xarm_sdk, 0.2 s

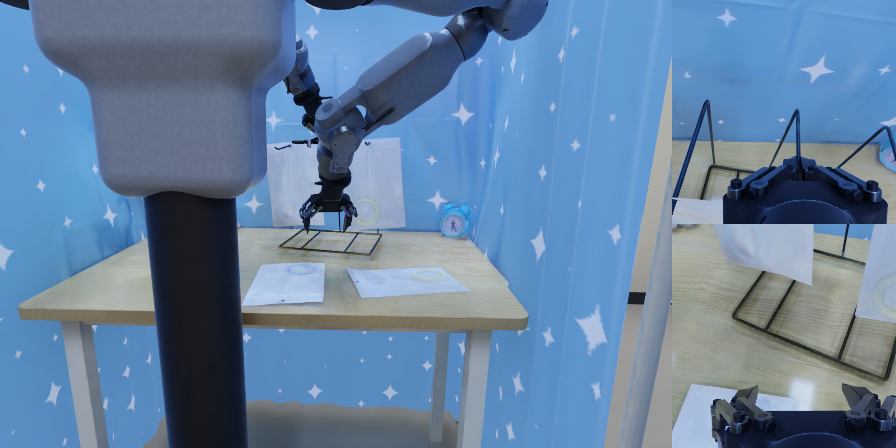R 370 -175 92, 54 14 -83, 24 -97 -1, 89. L 588 -178 292, 60 -32 -73, -16 -95 28, 5. Camera -609 -239 339, 97 4 -23, 4 -100 0
right.set_servo_cartesian([369.8, -175.3, 91.6, -179.6, -34.3, 13.9])
right.set_gripper_position(850)
left.set_servo_cartesian([588.4, -178.4, 292.5, 159.2, -38.3, 3.6])
left.set_gripper_position(48)

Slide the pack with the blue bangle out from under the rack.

right.set_servo_cartesian([369.8, -175.3, 91.6, -179.6, -34.2, 13.9])
left.set_servo_cartesian([588.3, -178.5, 281.2, 159.2, -38.3, 3.8])
left.set_gripper_position(0)
